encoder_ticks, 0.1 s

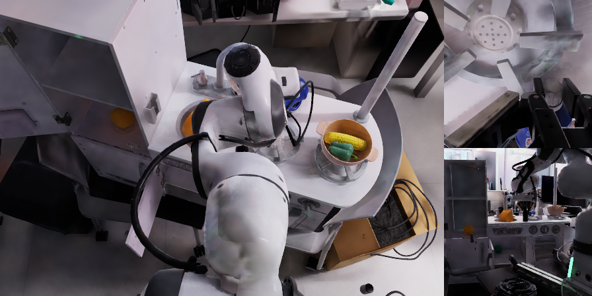R joints -14 51 5 -71 -26 137 48, 811 -187 34, 27 -27 -92, 68 74 -2, 24. Camera 267 -62 904, 45 1 -89, 1 -100 0
1888,2631,2109,1242,1749,3602,2596,24

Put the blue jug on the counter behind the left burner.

1898,2630,2100,1240,1743,3598,2611,0
